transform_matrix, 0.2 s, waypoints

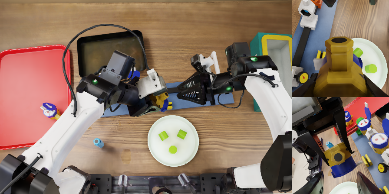R 263 -70 228, -8 94 -34, 84 -12 -53, 38. L 241 6 190, 2 -70 -71, -93 -27 24, 44. Camera 24 35 906, 31 0 -95, -1 -100 0
right matrix: 0.538 0.839 -0.079 0.263 0.324 -0.120 0.939 -0.070 0.778 -0.530 -0.336 0.228; gripper: 0.038
left matrix: 0.359 -0.933 0.017 0.241 -0.661 -0.267 -0.702 0.006 0.659 0.241 -0.712 0.190; gripper: 0.044

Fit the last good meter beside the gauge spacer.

right matrix: 0.568 0.819 -0.084 0.259 0.321 -0.127 0.939 -0.052 0.758 -0.560 -0.335 0.222
left gripper: 0.033
